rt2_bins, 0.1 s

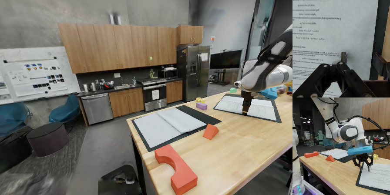R 303 -359 20, 4 -22 -97, -16 96 -23, 45. Camera 152 499 369, 81 -51 -30, -56 -82 -10

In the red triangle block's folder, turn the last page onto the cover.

0 128 128 128 128 128 128 119
